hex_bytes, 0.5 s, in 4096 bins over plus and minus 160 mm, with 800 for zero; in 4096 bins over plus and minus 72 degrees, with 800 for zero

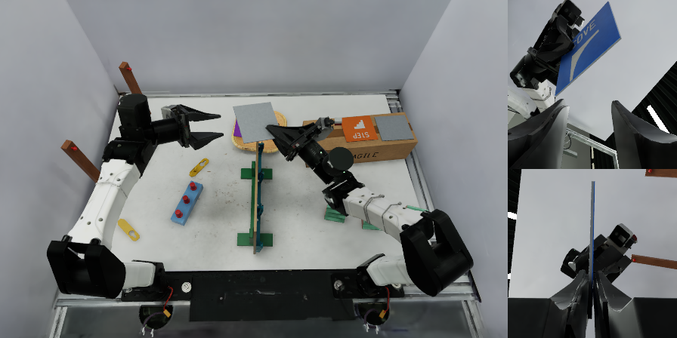R 35 628 488, -66 -24 71, -23 97 12, 3. L -107 595 477, 89 21 40, -5 -84 55, 42. Camera 959, -2 86 51, 100 2 0

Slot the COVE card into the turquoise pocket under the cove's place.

8078138037F38017FFFFF7F97D48C87FD79BADB890
